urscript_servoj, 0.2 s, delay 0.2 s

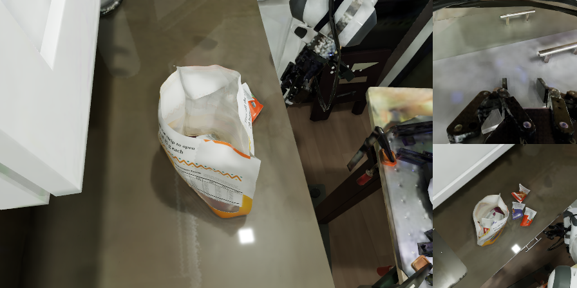R joints -33 34 -14 -130 75 137 -117, 381 -287 -77, 42 37 -83, -15 93 33, 50. Camera 533 227 630, 3 -45 -89, -100 -7 0
servoj([-0.5749, 0.5930, -0.2400, -2.2747, 1.3144, 2.3827, -2.0337])
rq_move(109)

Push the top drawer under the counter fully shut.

servoj([-0.5758, 0.6072, -0.2194, -2.2402, 1.3185, 2.3546, -2.0029])
rq_move(110)
